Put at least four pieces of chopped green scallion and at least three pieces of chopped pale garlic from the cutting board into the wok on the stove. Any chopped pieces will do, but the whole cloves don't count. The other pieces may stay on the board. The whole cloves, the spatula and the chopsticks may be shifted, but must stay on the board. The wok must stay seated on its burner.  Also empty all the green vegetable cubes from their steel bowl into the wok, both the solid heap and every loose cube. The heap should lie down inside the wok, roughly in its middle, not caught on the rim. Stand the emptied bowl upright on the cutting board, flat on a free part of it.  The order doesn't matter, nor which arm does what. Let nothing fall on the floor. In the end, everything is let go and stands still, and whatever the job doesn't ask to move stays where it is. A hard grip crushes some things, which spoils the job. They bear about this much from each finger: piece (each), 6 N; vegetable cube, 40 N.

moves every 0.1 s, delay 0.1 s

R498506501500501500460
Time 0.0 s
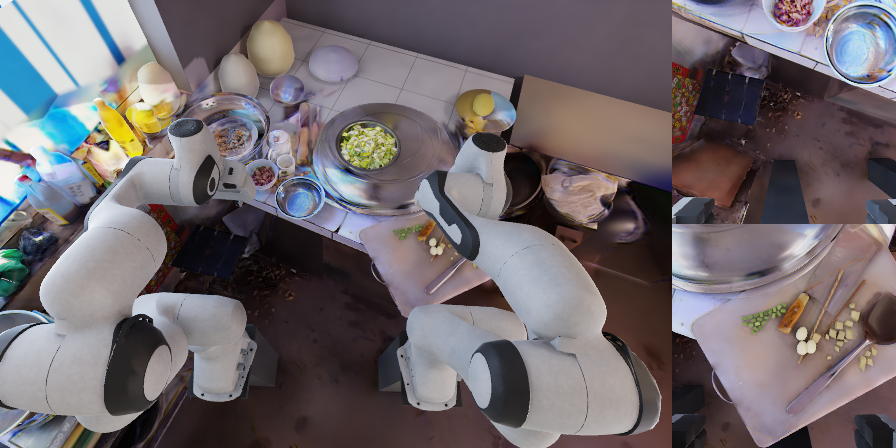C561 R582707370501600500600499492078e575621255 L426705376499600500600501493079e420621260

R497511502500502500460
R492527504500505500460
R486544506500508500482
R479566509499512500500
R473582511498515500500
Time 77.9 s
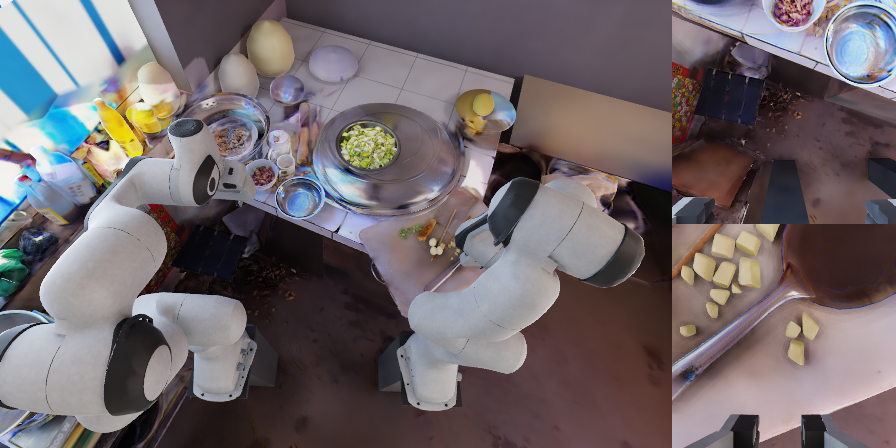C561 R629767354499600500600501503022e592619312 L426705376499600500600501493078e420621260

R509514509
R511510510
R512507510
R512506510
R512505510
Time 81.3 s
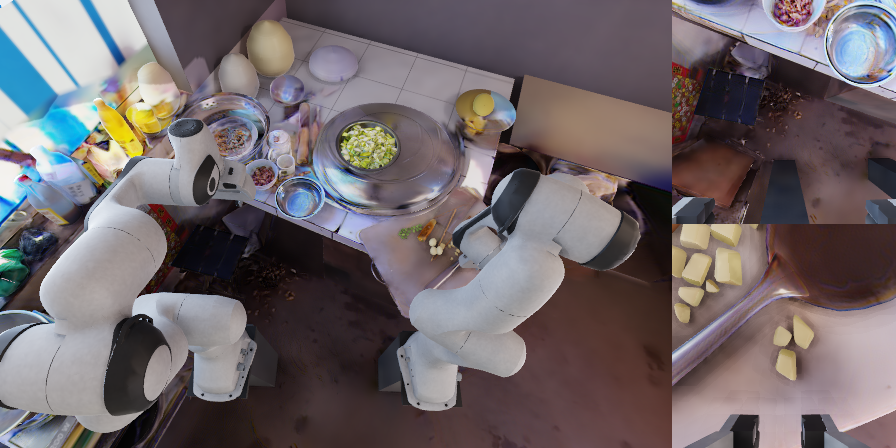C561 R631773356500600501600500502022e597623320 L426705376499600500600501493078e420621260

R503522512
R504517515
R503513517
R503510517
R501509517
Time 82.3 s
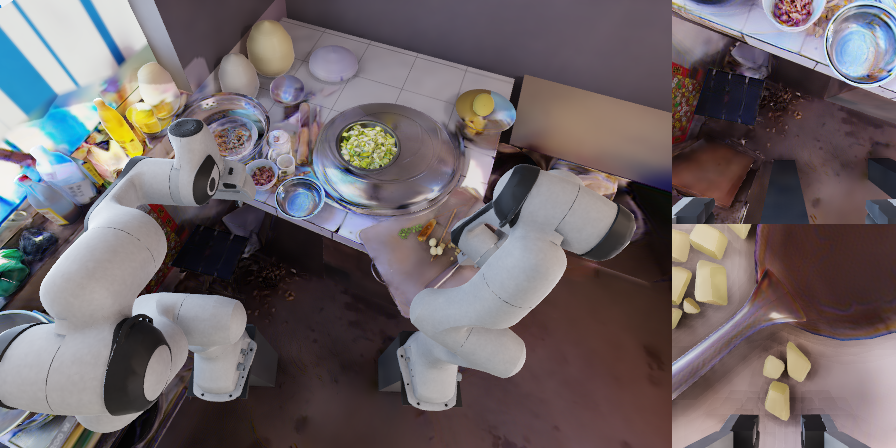C561 R632777360501600501600499504022e600627325 L426705376499600500600501493078e420621260

R498509507
R498509507
R499508507
R500506505
R501504502
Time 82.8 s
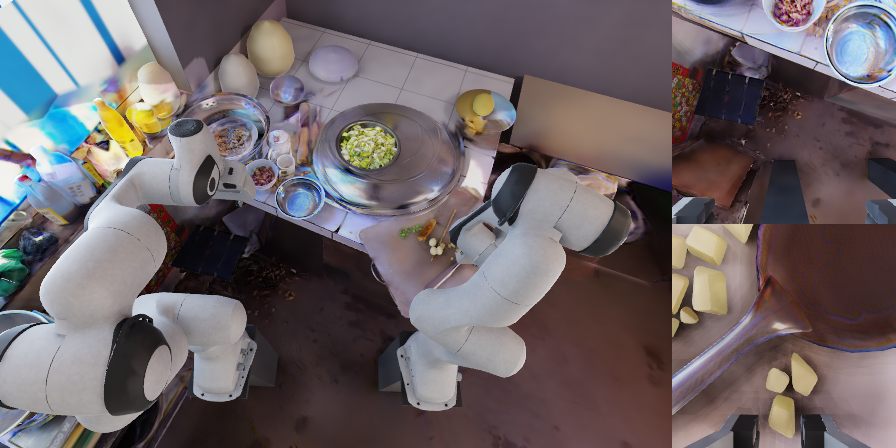C561 R631779362501600501600499503022e601628327 L426705376499600500600501493078e420621260

R502501500
R502499498
R501498498
R500498499
hold
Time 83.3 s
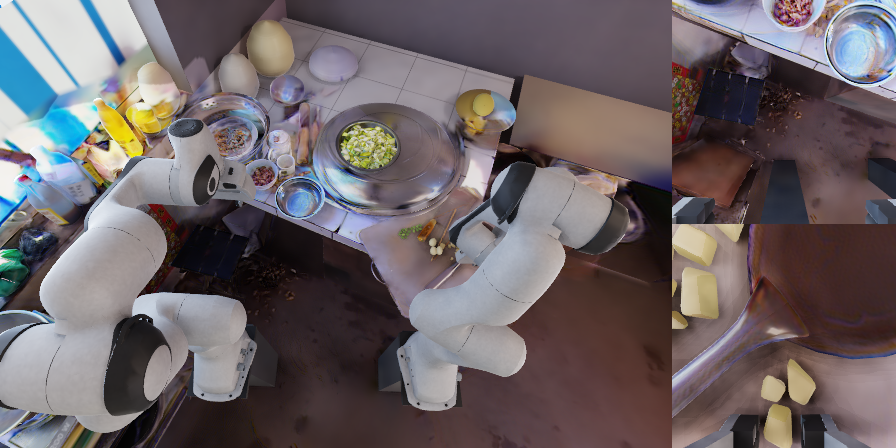C561 R632780362501600500600499502022e601629328 L426705376499600500600501493078e420621260

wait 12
R499500498
R499500498
hold
hold
hold
hold
R501500500500500500492
R501500500500500500492
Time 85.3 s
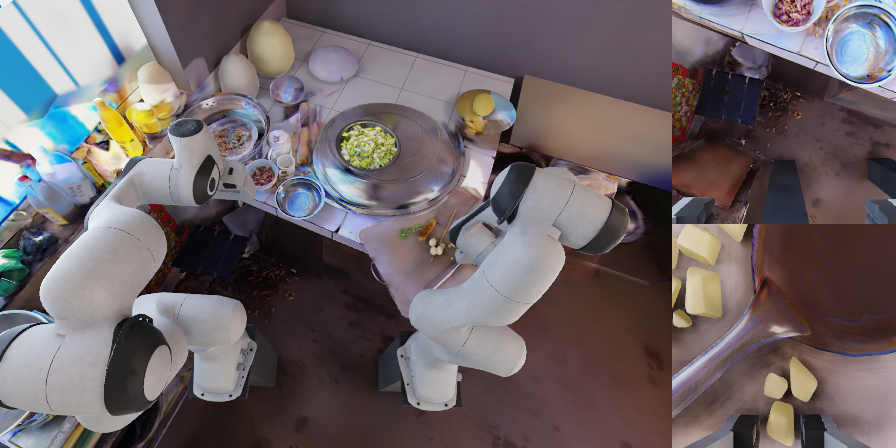C561 R631779362501600500600499502019e601628328 L426705376499600500600501493078e420621260

hold
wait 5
R500494500
R500488500
R495473505
R490460509
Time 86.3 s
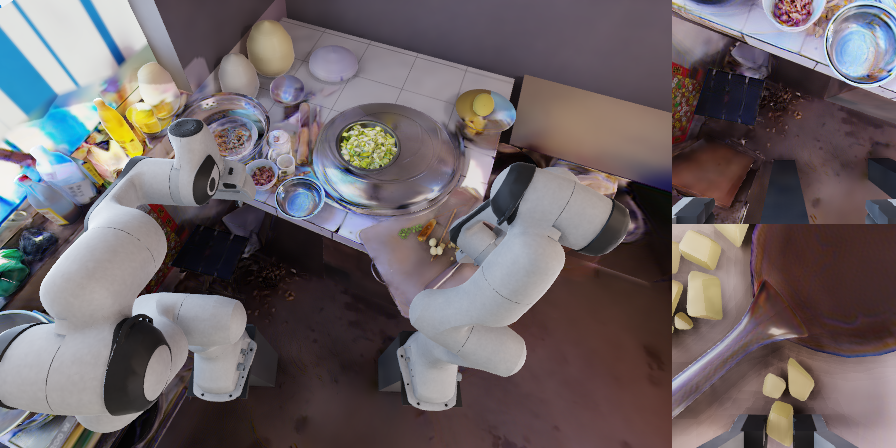C561 R632778362501600500600499502013e599627327 L426705376499600500600501493078e420621260

R472455525500498500500
R456455539
R441457551501497500500
R435461558500497500500
R435463562500497499500
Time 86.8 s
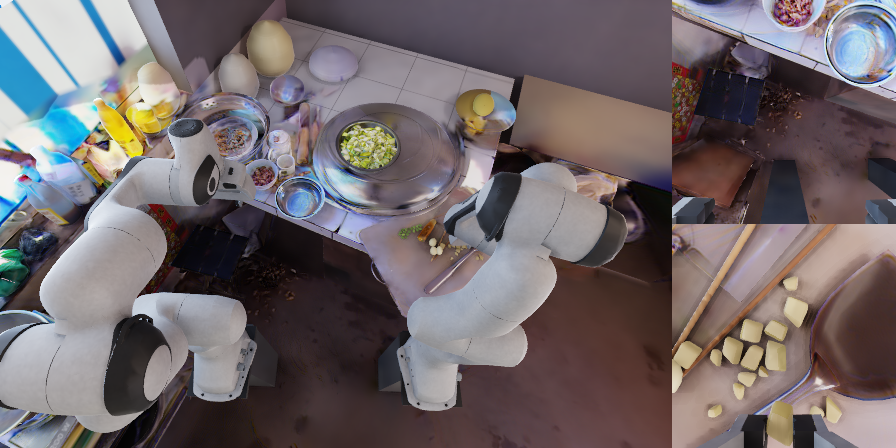C561 R620763375501600501600499507013e588620317 L426705376499600500600501493078e420621260

R438464565499498499500
R439465566499498499500
R440466567499498500500
R439468569499497500500
R439470570499497499500
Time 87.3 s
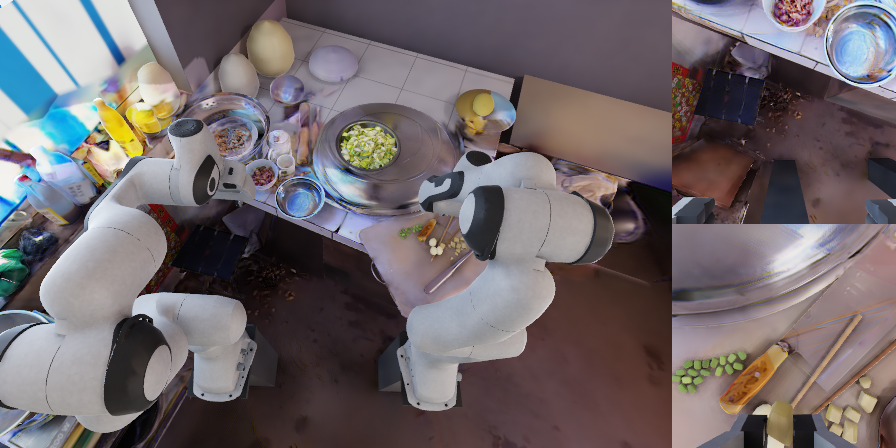C561 R595748398500600501599499513013e580618314 L426705376499600500600501493078e420621260

R437476572498497499500
R436483574498497499500
R435492577498497499500
R434499580498496499500
R434506581497496498500
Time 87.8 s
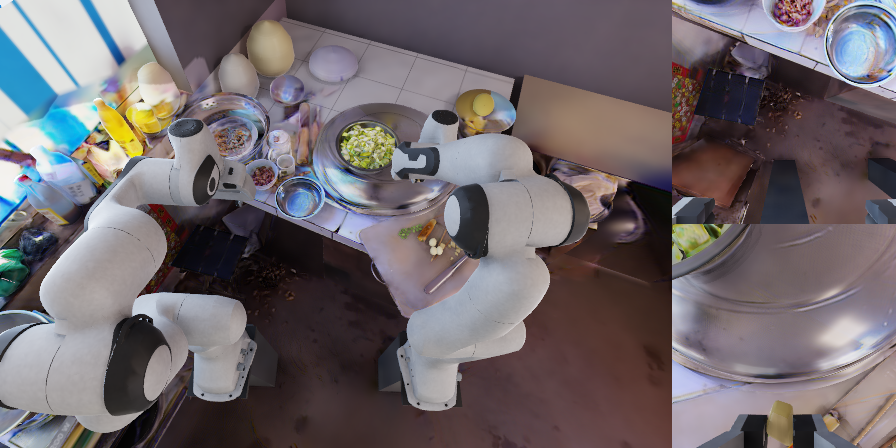C561 R571735421500600503598500519013e575621320 L426705376499600500600501493078e420621260

R434511582497496498500
R440516576497496499500
R446519570498496499500
R458520558498498499500
R466519548498499499500
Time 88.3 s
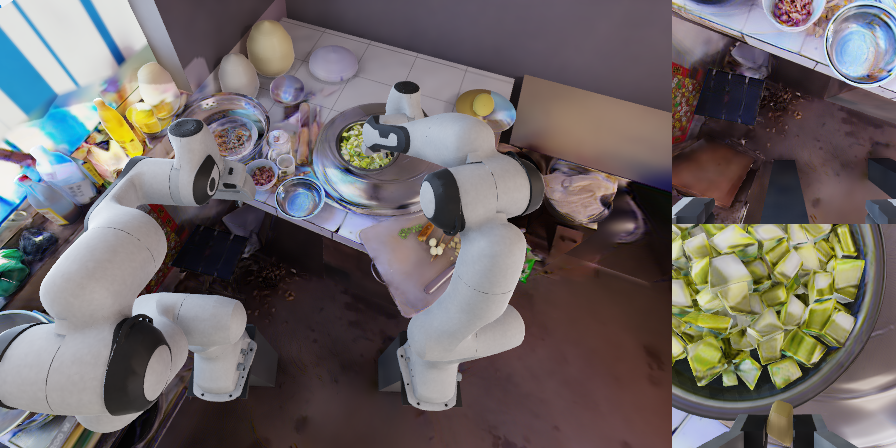C561 R549734444500600502596500527013e569631337 L426705376499600500600501493078e420621260

R476516536
R481514528
R486512520499500499500
R489511515
R491511511
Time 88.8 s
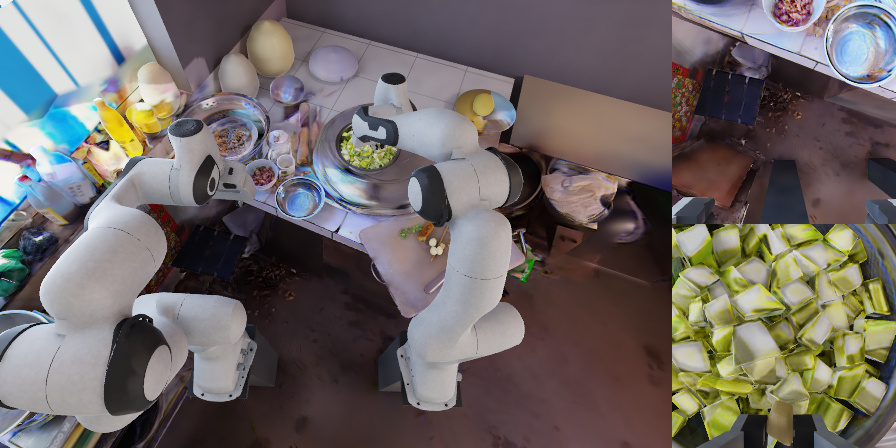C561 R543736454500600501596500529013e566638345 L426705376499600500600501493078e420621260

R492511509
R493511508
R493511507
R494510506
R495507505
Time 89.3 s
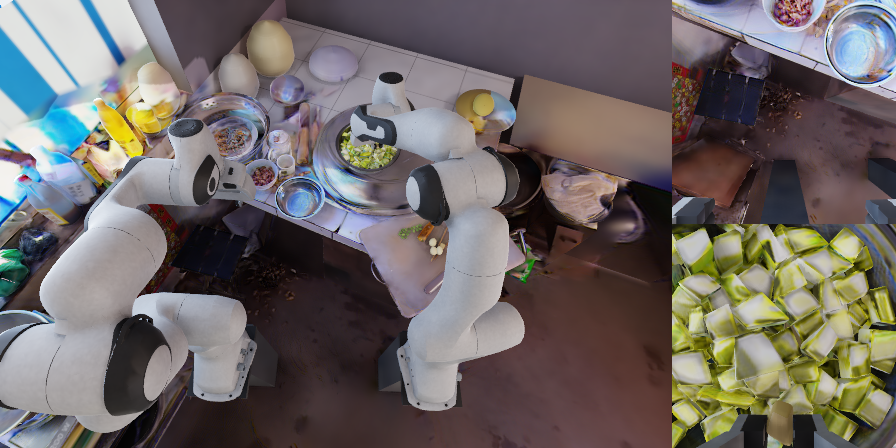C561 R542737455500600500596500529013e566640347 L426705376499600500600501493078e420621260

R498503503
hold
R501498500
R501497499
R501498498
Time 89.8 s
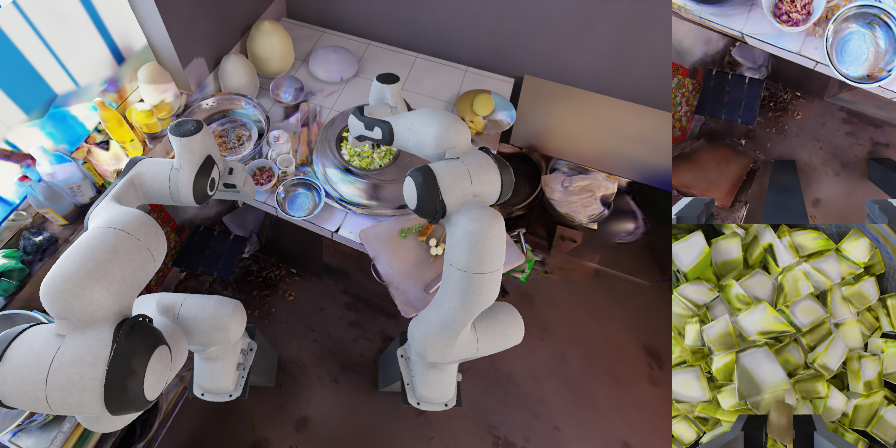C561 R540739457501600500596499528013e565642349 L426705376499600500600501493078e420621260

R501499498
R501499498
R501499498
R501499498
R501499498
R501499498
R501499498
R501499498
R501499498
R501499498
R501499498
R501499498
R501500498
R501500498
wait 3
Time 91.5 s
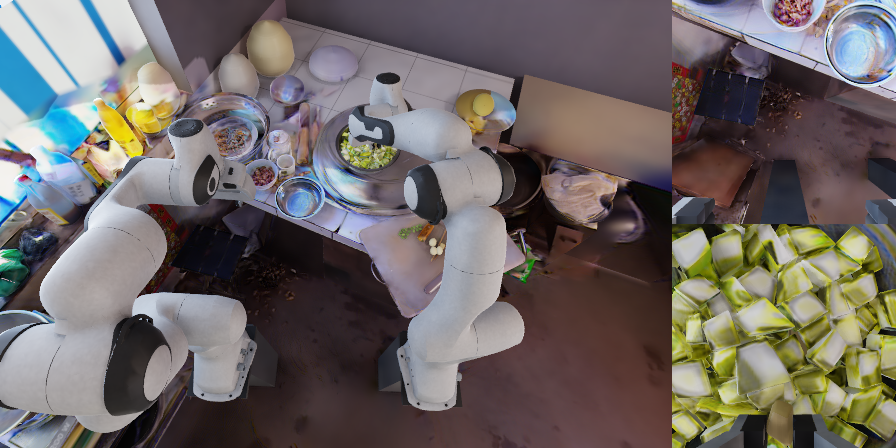C561 R541738456501600500596499528013e565641348 L426705376499600500600501493078e420621260

hold
hold
R500500501501500500509
R500500501501500500509
R500500501501500500506
hold
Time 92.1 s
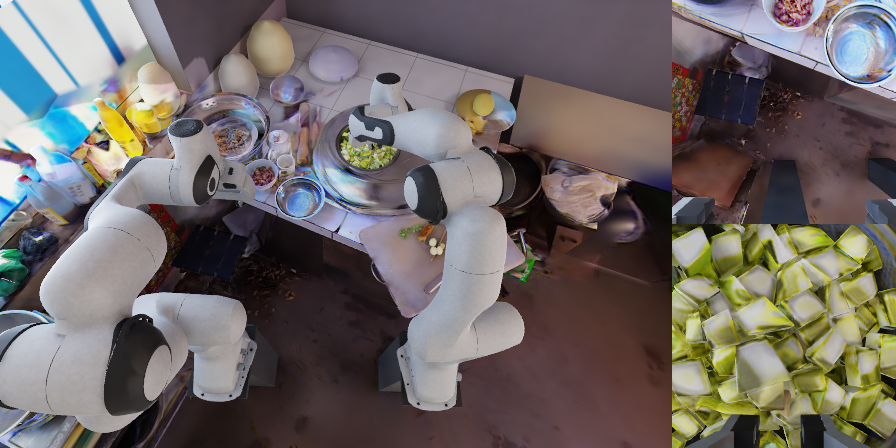C561 R541738456501600500596499528021e565641348 L426705376499600500600501493078e420621260

hold
hold
hold
hold
R504500497
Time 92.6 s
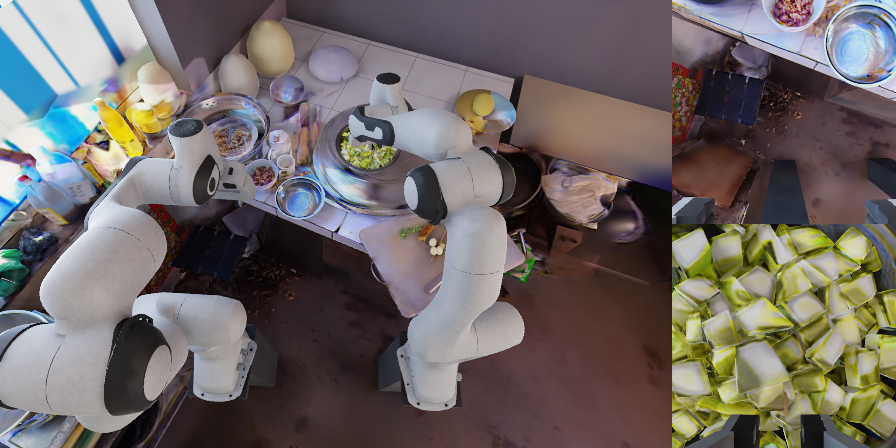C561 R541738456501600500596499528021e565641348 L426705376499600500600501493078e420621260

R508499492
R521498480500498500500
R532496469500497500500
R548495453500494500500
R559494441500493500500
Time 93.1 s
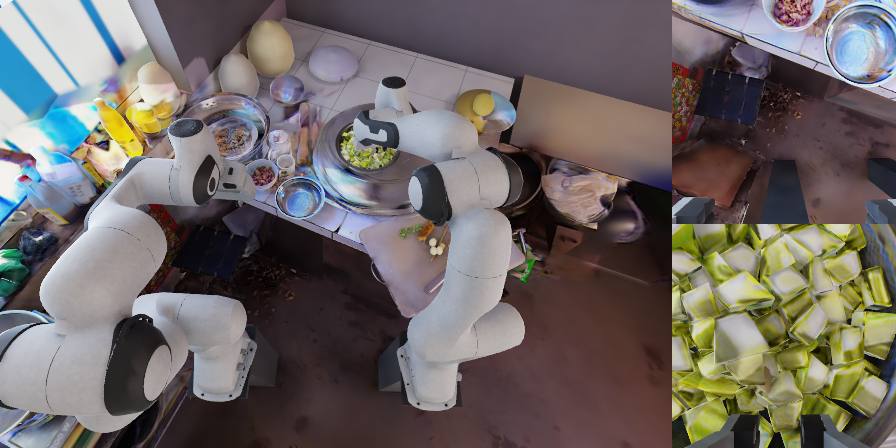C561 R546739452501600501596499529021e568637344 L426705376499600500600501493078e420621260

R567496431500492500500
R569498426500492500500
R568502424500492501500
R566506424500493501500
R565512426501493501500
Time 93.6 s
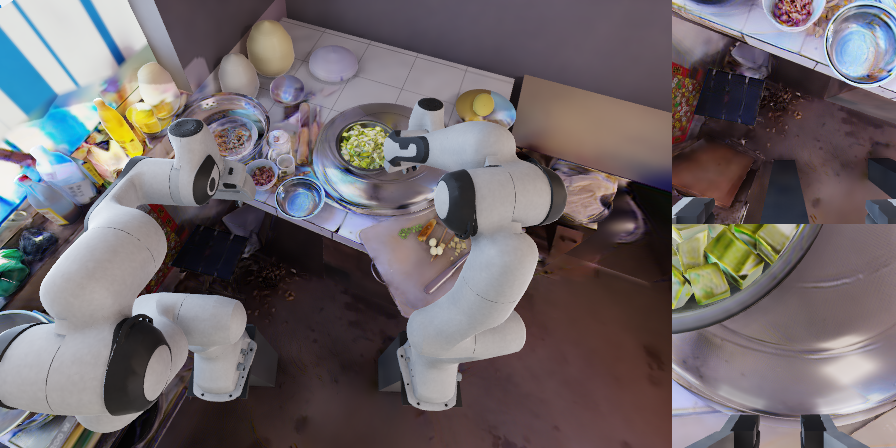C561 R572739429502600500593498536021e575625330 L426705376499600500600501493078e420621260

R563515428501493502500
R562520430501494502500
R561522432501494502500
R561523435501495502500
R561524437501495502500
